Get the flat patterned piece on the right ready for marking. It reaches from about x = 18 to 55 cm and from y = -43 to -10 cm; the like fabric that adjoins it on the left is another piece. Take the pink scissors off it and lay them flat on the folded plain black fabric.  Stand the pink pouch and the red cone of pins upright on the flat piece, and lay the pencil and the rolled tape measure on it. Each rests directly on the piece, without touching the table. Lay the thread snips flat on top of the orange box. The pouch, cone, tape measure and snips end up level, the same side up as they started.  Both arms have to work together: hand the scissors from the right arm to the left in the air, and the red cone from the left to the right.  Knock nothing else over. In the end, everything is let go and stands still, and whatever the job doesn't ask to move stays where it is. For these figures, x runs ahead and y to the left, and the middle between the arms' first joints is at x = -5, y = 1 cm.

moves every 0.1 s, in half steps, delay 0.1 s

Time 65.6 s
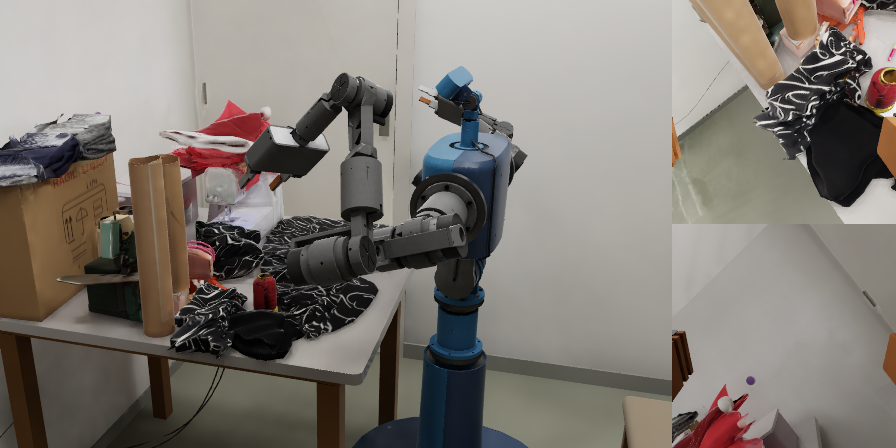C520 R566613858418464544512565575068 L456617607444572541576525560068

R424496626465520558500 L502530559503506489500
R414492620464522546500 L502530557503508489500
R403488610461524534500 L502530557505508488500
R396492604459524525500 L502530557505506488500
R404484596454528522500 L502530557503506489500
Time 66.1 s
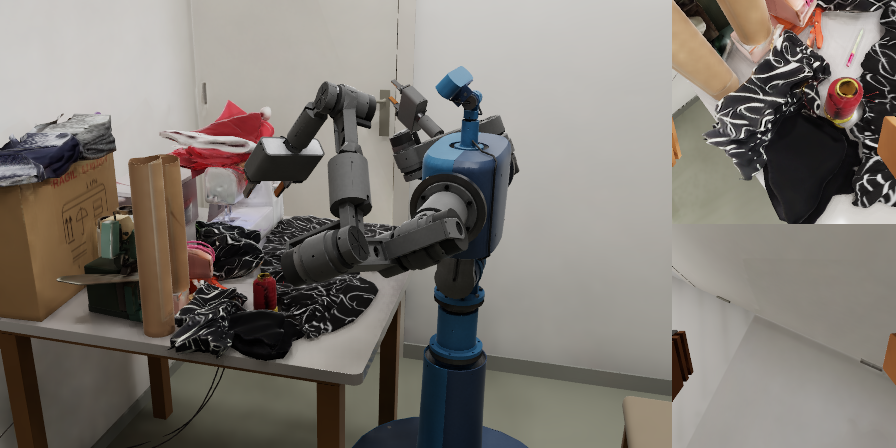C520 R544614891449456574493587548068 L456626623456577546582514555068

R417476588449532519500 L502528557503508489500
R428474559448530515500 L500528558505508488500
R441476535448530513500 L500530558505506488500
R444482497448528505500 L502524549504504491500
R444486464448524498500 L502518543502504493500
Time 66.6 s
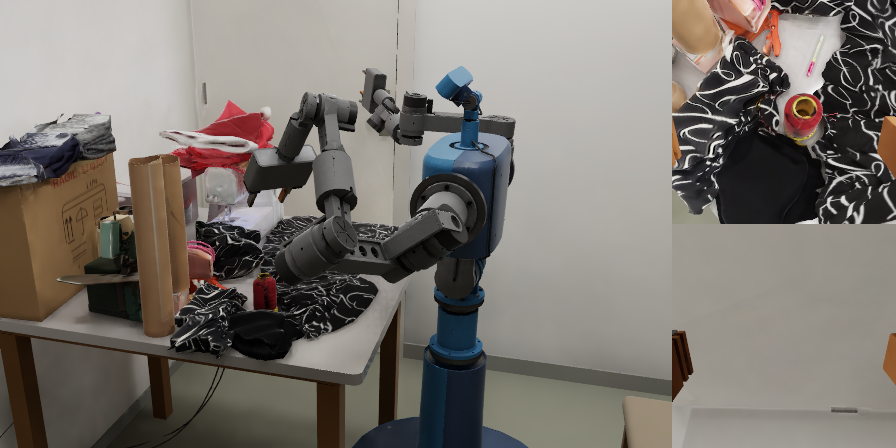C520 R522610908476493597489599505068 L457635638468580551587503550068

R448496422451522493500 L499508523
R453504392452522489500 L498500507
R468502370457522486495 L498494500
R484498358462524487495 L498494499
R487502353470520489500 L498494500
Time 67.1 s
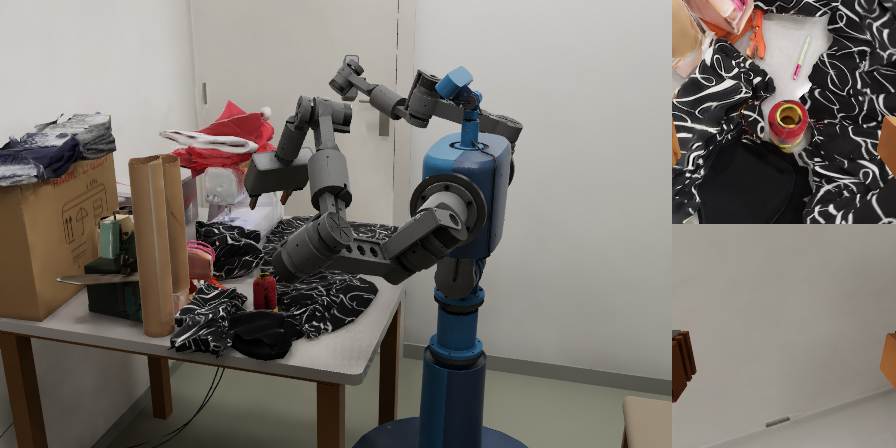C520 R508610881497536593496593464065 L458638642471581551587501548068

R485502353478516487500 L498494500
R473514356484510485500 L498496500
R466524362488504486500
R464532363491500488500
R464536363493498489500
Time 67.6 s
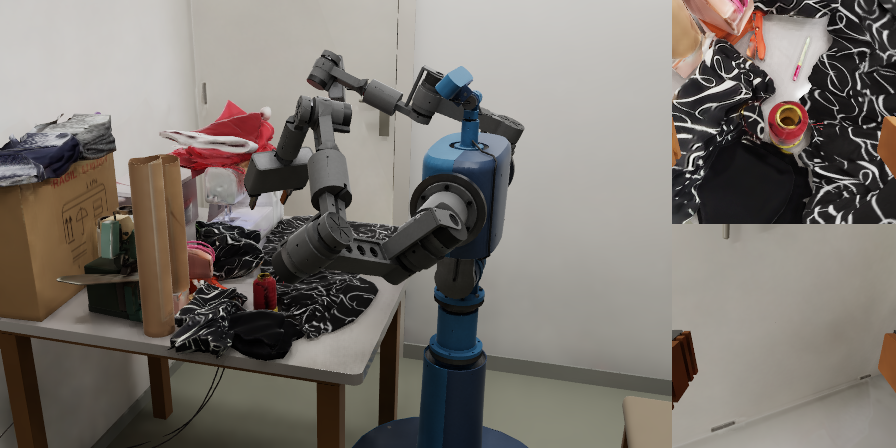C520 R501612843511550586503586449064 L458637642471581552587501549068

R455552340494492491500
R445566316492484492500
R454578336485478491500
R470584369481478490500
R476596393475472490500
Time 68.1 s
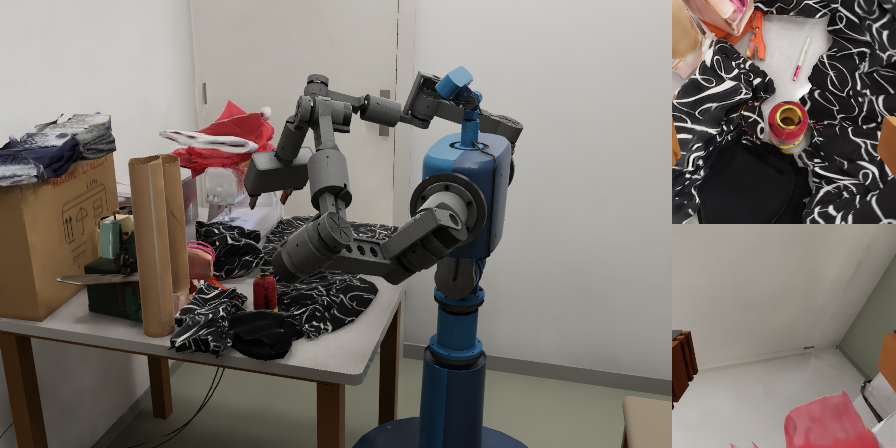C520 R488629799503557582518580443064 L458637642471581552587501549068

R473604399469466489500
R497626455445474493500
R519646503422484494500
R537640507422496511495
R539628482429508530495
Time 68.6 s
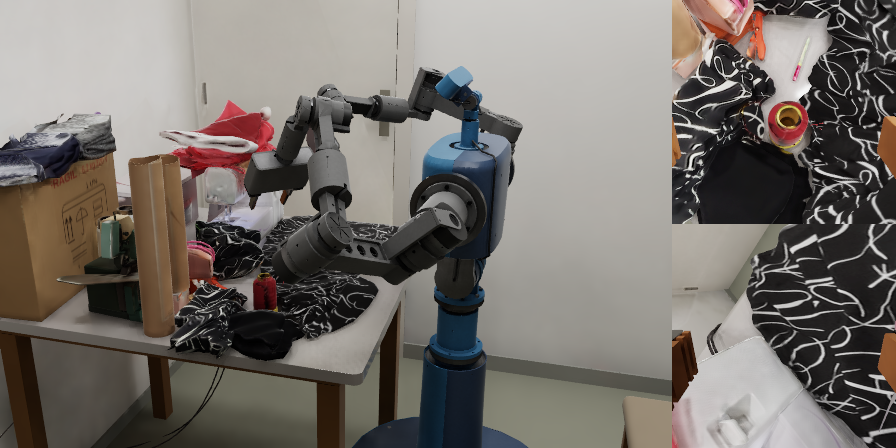C520 R486662783489589545538546420063 L458637642471581552587501549068

R539610447434518533500
R533592424435526530500
R523560435452520522500
R515532459468516514500
R506512482485510506500
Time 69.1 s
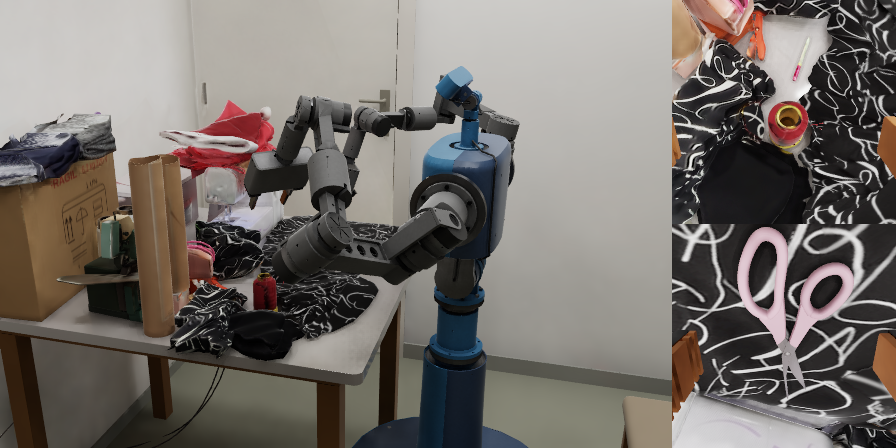C520 R494685766468595498519504402061 L458637642471581552587501549068

R502504501
R499500506
R499500506
R498500507
R498500507
hold
